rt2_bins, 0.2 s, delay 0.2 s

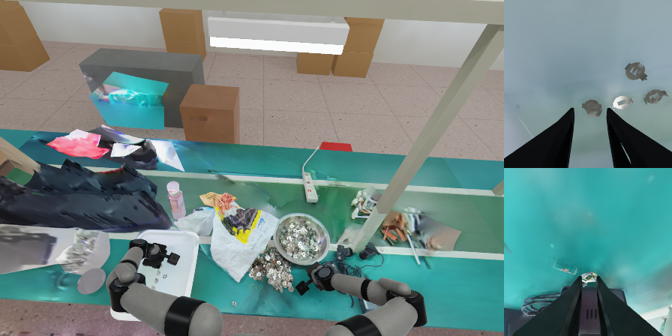R 384 -251 14, 17 -25 -95, 82 57 0, 15. L 392 479 26, 0 0 -100, -99 14 0, 35. Camera -82 54 1170, 70 3 -71, 7 -100 3

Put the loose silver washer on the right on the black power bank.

0 123 135 148 128 129 128 228 127 124 153 127 129 127 152
